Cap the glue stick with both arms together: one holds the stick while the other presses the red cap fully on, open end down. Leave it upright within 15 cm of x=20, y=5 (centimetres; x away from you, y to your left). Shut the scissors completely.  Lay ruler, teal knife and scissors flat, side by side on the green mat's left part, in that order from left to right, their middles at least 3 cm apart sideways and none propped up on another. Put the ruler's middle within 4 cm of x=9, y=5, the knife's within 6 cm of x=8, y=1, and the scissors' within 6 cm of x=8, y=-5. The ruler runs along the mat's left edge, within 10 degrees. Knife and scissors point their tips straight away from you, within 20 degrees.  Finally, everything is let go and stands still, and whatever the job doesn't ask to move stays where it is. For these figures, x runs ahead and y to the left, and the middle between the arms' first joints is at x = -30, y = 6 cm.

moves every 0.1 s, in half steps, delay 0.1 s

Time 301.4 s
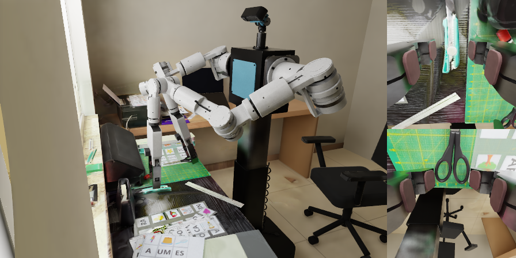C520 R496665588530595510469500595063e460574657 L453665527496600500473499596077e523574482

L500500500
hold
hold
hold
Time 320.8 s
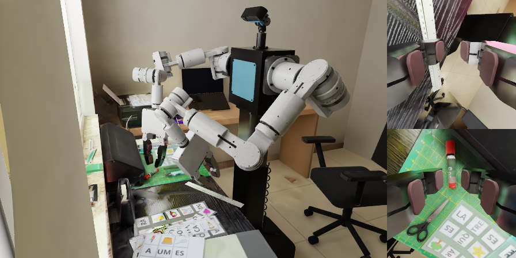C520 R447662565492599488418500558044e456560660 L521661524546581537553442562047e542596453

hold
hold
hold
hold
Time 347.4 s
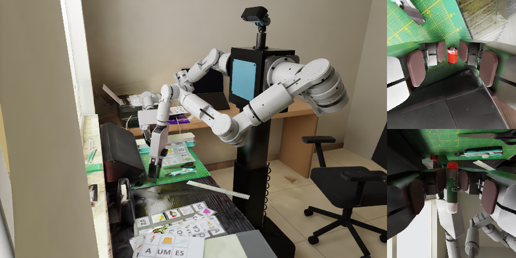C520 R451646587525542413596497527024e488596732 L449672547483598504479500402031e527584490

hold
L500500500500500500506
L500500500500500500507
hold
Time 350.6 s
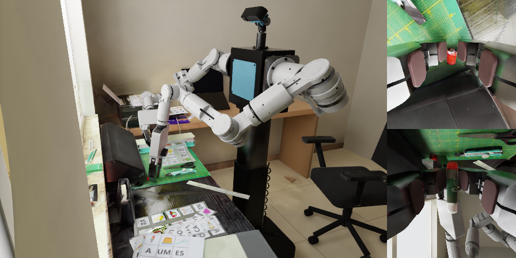C520 R451646587525542413596497527024e488596732 L449672547483598504479500402035e527584490

hold
hold
L500500500500500500506
L500500500500500500506
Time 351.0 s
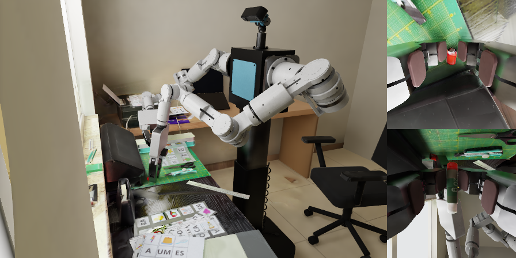C520 R451646587525542413596497527024e488596732 L449672547483598504479500402034e527584490

hold
hold
L500500500500500500507
hold
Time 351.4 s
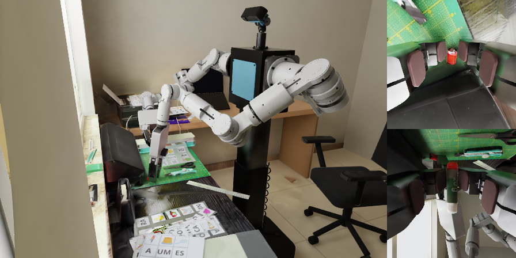C520 R451646587525542413596497527024e488596732 L449672547483598504479500402034e527584490

hold
hold
L500500500500500500508
hold
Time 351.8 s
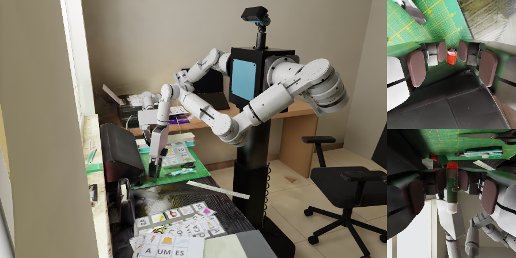C520 R451646587525542413596497527024e488596732 L449672547483598504479500402034e527584490

hold
hold
L500500500500500500506
hold
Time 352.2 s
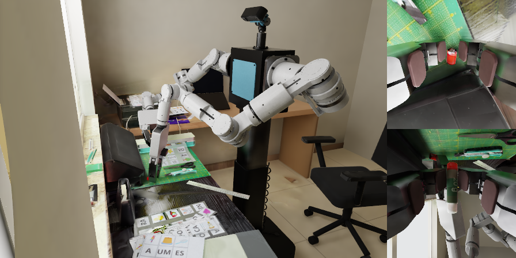C520 R451646587525542413596497527024e488596732 L449672547483598504479500402033e527584490

hold
L500500500500500500506
hold
hold
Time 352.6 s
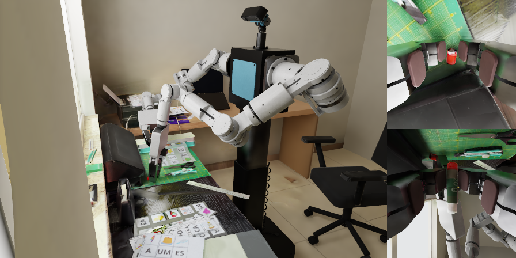C520 R451646587525542413596497527024e488596732 L449672547483598504479500402030e527584490

hold
L500500500500500500508
hold
hold
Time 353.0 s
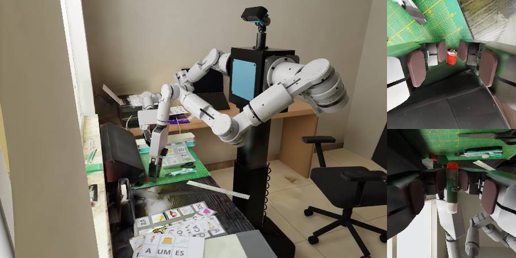C520 R451646587525542413596497527024e488596732 L449672547483598504479500402027e527584490

hold
L500500500500500500507
hold
hold
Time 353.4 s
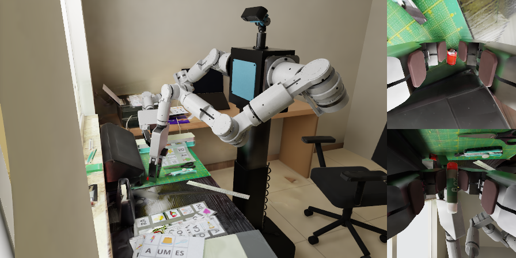C520 R451646587525542413596497527024e488596732 L449672547483598504479500402026e527584490

L500500500500500500505
hold
hold
hold
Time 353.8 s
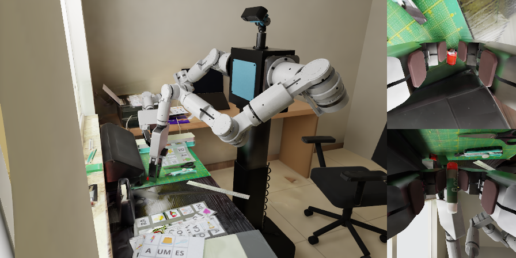C520 R451646587525542413596497527024e488596732 L449672547483598504479500402025e527584490

L500500500500500500506
hold
hold
hold
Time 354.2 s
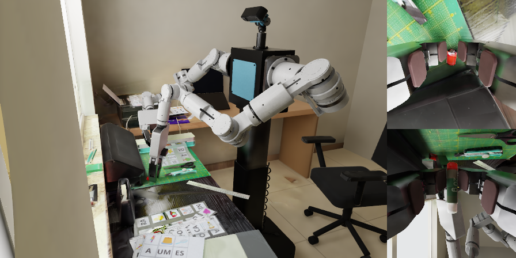C520 R451646587525542413596497527024e488596732 L449672547483598504479500402024e527584490

L500500500500500500507
L500500500500500500514
L500500500500500500511
hold
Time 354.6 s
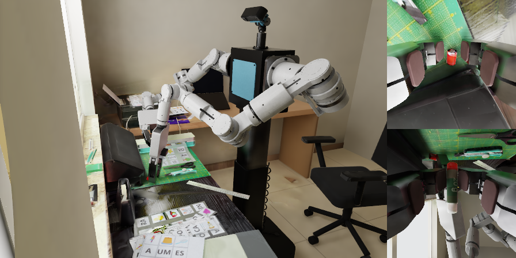C520 R451646587525542413596497527024e488596732 L449672547483598504479500402041e527585491

L500498500500500500505
L493498502500498500500e503504520
L483500505e501500528
L484502509500496500500
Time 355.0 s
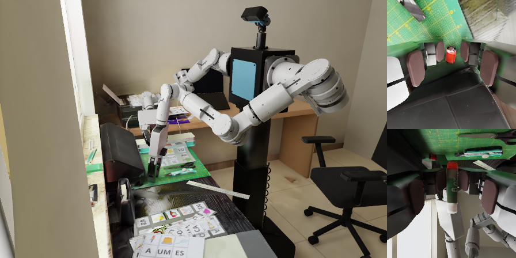C520 R451646587525542413596497527024e488596732 L448672547483598503480500402040e527584492

L482500508500494500506
L490498505
L494496498
L501500498
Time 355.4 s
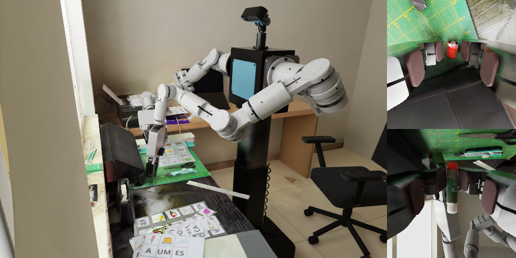C520 R451646587525542413596497527024e488596732 L445672548482598503482500402039e526581494

L500500500500500500505
L500500500500500500505
hold
hold
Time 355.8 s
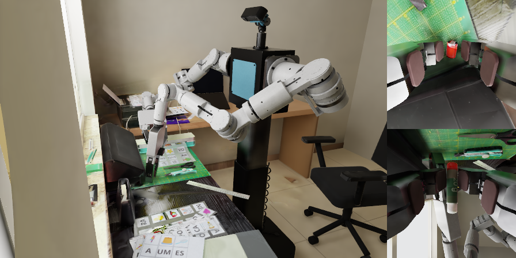C520 R451646587525542413596497527024e488596732 L445672548482598503482500402040e526581494

hold
L500500500500500500506
hold
hold
